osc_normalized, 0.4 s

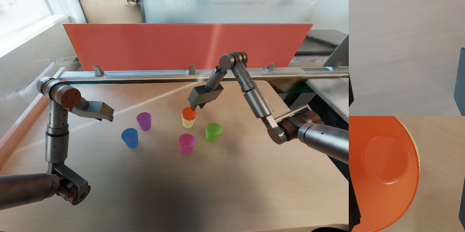R 711 -138 141, 18 23 -96, 46 -88 -12, 43. L 619 299 155, 39 -15 -91, -18 -98 9, 46. Base. Head 0 47. Camera 153 1 678, 67 -3 -74, -2 -100 2

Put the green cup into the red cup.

[-0.343, -0.373, 0.123, 0.009, -0.012, 0.004, -0.22, 0.000, 0.002, 0.000, 0.000, 0.000, 0.000, -0.24, 0.000, 0.000, 0.003, 0.000, 0.000]
